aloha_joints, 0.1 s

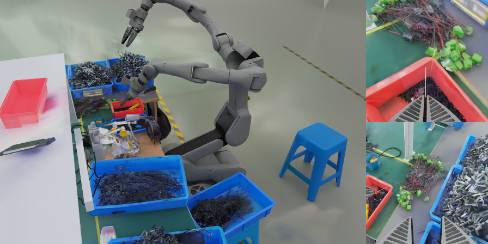R joints 88 -69 -148 -80 50 -64 63, 549 -514 362, 59 13 -80, 38 -91 13, 38. L joints -16 -13 109 -46 -133 40 25, 653 -268 64, 49 -38 -78, -60 -80 2, 0. Camera 888 1480 1112, -28 -77 -56, -94 34 0
[-0.285, -0.234, 1.909, -0.801, -2.327, 0.698, 0.433, 0.00, 1.529, -1.206, -2.589, -1.389, 0.881, -1.117, 1.095, 0.32]

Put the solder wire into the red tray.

[-0.263, -0.243, 1.913, -0.786, -2.311, 0.694, 0.429, 0.00, 1.529, -1.206, -2.589, -1.389, 0.881, -1.117, 1.095, 0.33]
